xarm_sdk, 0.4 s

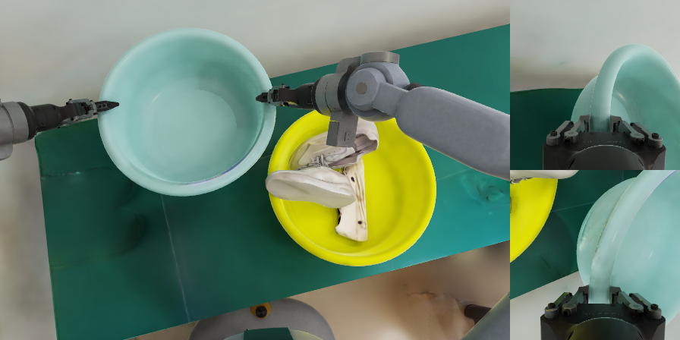R 574 -38 279, 38 56 -74, -11 82 57, 27. L 580 291 280, 43 -64 -63, -14 -74 65, 28. Camera 162 13 1085, 30 -2 -95, -7 -100 0
right.set_servo_cartesian([573.7, -37.7, 279.2, 142.4, 21.8, 171.7])
right.set_gripper_position(225)
left.set_servo_cartesian([580.0, 290.6, 280.3, 134.2, -24.5, 12.1])
left.set_gripper_position(227)

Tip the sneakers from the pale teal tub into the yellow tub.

right.set_servo_cartesian([573.5, -5.2, 238.5, 142.2, 19.2, 173.8])
right.set_gripper_position(0)
left.set_servo_cartesian([564.5, 320.9, 239.0, 134.1, -21.4, 14.8])
left.set_gripper_position(0)
